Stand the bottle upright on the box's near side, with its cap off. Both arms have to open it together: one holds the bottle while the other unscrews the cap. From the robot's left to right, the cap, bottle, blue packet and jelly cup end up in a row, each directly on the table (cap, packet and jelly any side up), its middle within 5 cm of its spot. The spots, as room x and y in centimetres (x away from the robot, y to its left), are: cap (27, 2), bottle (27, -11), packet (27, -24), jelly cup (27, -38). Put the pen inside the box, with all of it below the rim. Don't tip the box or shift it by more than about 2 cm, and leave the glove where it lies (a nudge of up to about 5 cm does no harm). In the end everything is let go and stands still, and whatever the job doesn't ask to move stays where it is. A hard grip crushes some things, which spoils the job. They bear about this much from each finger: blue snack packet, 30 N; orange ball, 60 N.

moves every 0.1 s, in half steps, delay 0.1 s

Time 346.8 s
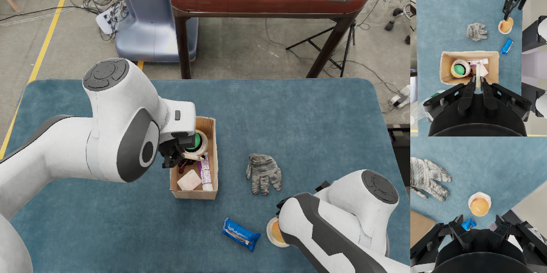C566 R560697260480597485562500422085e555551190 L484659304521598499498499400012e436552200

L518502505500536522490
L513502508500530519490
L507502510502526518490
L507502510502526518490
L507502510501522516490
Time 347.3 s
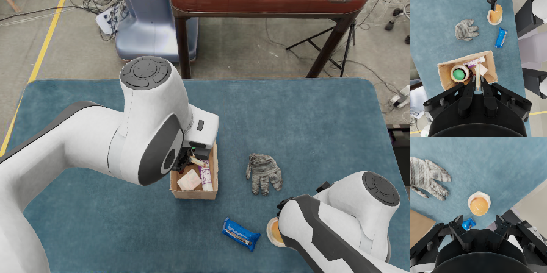C566 R560696260481597485563500422085e554551188 L489658302509600499474501403012e438552200

L508500509501522516490
L508500509501522516490
L507500510503522515490
L503502512501514512490
L499504513499508510490
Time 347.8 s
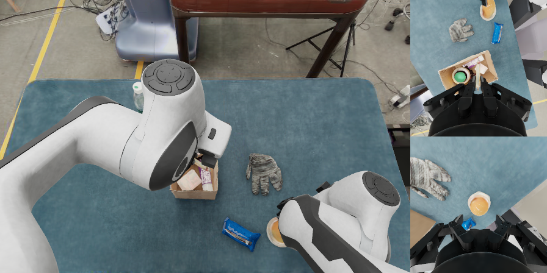C566 R560696260481597485563500422085e554551188 L491657301504600500463502407012e438552200

L494504516498504508490
L492504517498502508490
L492504517497502507490
L492504517497502507490
R501500504 L495506515
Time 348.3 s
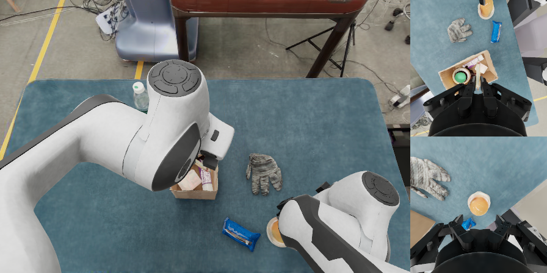C566 R560696259481597485563500422085e554551188 L491656301502600500460501408012e439552200

R501500504 L496506512
R499500506 L497504509
R499500506 L496502505
R501500504 L497500502
R501500504
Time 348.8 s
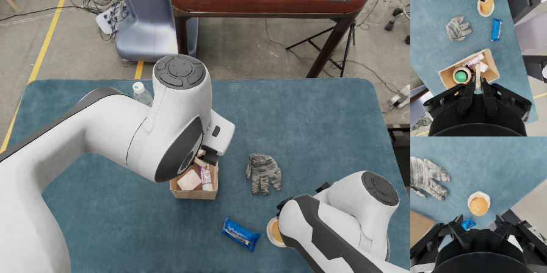C566 R560697260481597485563500422085e554551189 L491658303500600499459499409012e439553203

L499498496
L499498496
L499498496
L499498496
L499498496
L499498496
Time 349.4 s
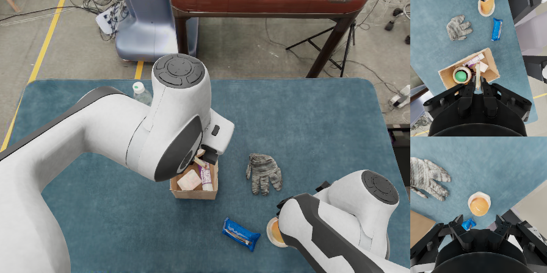C566 R560697260481597485563500422085e555551189 L491658303500600499460499408012e439553203

L499498496
L498498497
L498498497
L498498497
hold
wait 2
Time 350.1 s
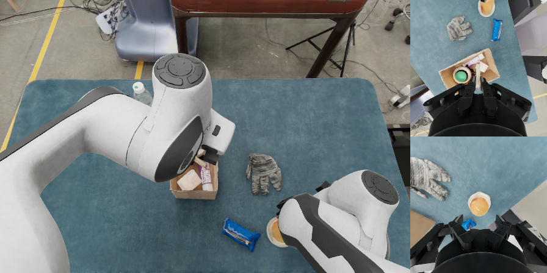C566 R560697260481597485563500422085e555551189 L491657303500600499460499408012e439553203

L499502498
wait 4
L491530501
L484558501
L485558503
L493574507
L501586512
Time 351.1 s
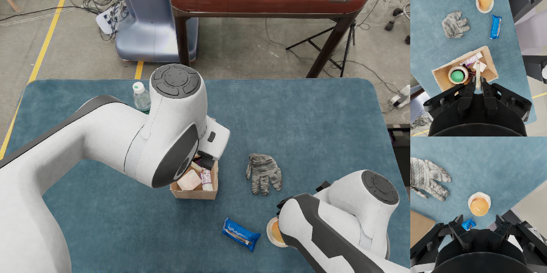C566 R560697260481597485563500422085e555551189 L488663301499600498461498408012e439553204

L507588514
L508598516
L510604515
L511596517
L510600515
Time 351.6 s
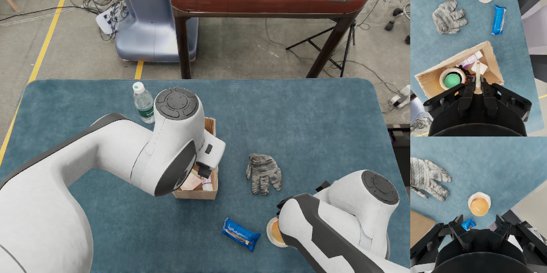C566 R560697260481597485563500422085e555551189 L487677300499600499460498408012e441555210

L511602517
L509590518
L508582516
L507574517
L507554517503498498515
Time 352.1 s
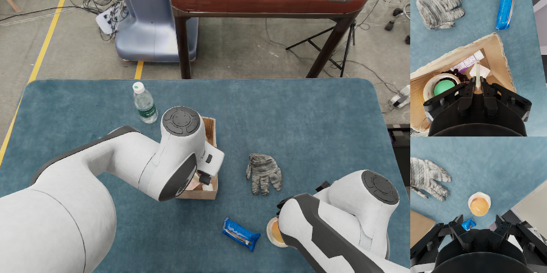C566 R560697260481597485563500422085e555551189 L488692300499600498460498408012e443558219

L507536517503498498515
L505522516503500498515
L505514516503500498507
L505482518
L505450518
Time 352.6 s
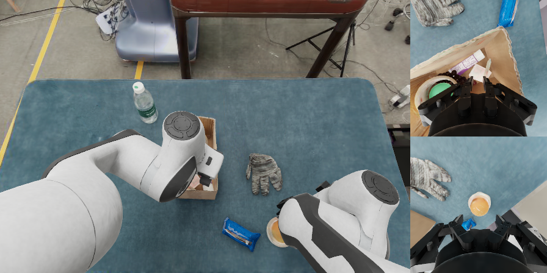C566 R560697260481597485563500422085e555551189 L488696301499600498460498408027e443559222

L496408527
L488372532
L471358548
L460358563
L445380580496502498532
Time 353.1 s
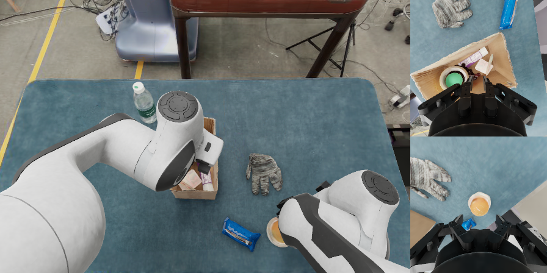C566 R560697260481597485563500422085e555551189 L486680307498600502462501408027e441556216

L439404593495504496532
L444434592494504494529
L451458590492504496520
L461474586491504494511
L483490564491506494500
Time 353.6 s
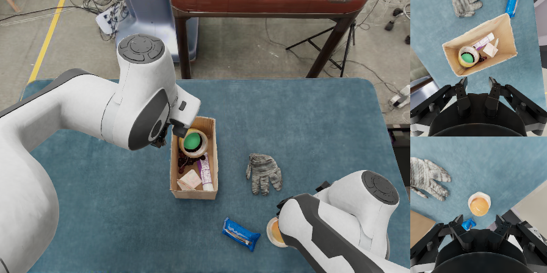C566 R560697260481597485563500422085e555551189 L472662322498600503463502407057e438555214

L484494566491506494500
L480494571492506496500
L470488582492506496500
L475492567492506496500
L471492572493506497500
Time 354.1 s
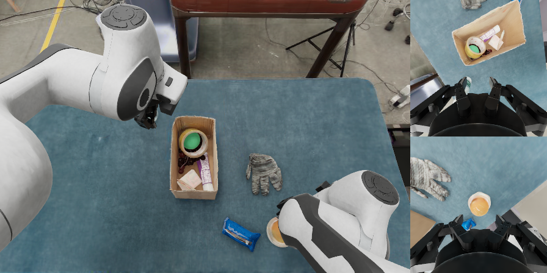C566 R560697260481597485563500422085e555551189 L466659333498600502463502407058e437558222

L469492576495506496500
L464490584495506496500
L473494568495506496500
L471496569493506497500
L473498568493506497500
